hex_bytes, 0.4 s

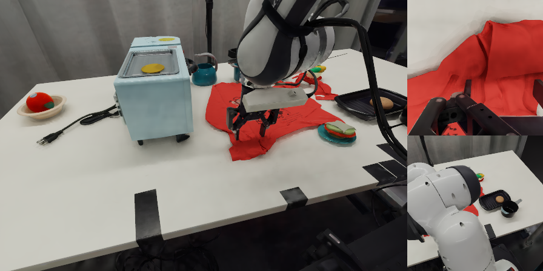R 124 372 462, 0 100 -1, -98 0 -18, 75. Camera 391, -2 62 78, 100 3 0

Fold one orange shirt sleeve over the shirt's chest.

7FC8078067FA7FF818A5E
